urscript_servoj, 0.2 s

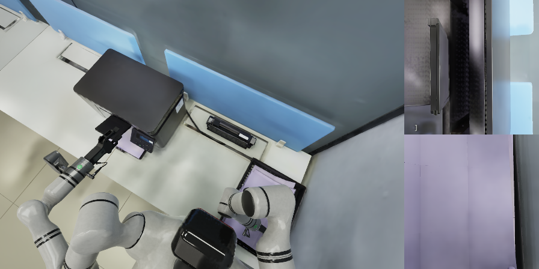R joints 117 115 -23 89 -60 56 101, 171 -256 84, -2 -68 -73, -4 -73 68, 9. L joints 57 -111 -134 -109 -120 69 163, 197 442 297, 95 1 -31, 31 0 95, 40. Camera 132 38 1003, 29 16 -94, 49 -87 0
servoj([2.0359, 1.9989, -0.4051, 1.5553, -1.0410, 0.9791, 1.7604]) # right
rq_move(218) # right
servoj([1.0021, -1.9330, -2.3366, -1.9104, -2.0862, 1.1998, 2.8530]) # left
rq_move(91) # left

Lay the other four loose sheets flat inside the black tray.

servoj([1.9591, 2.0881, -0.4645, 1.4678, -1.0532, 0.9753, 1.7526]) # right
rq_move(255) # right
rq_move(92) # left
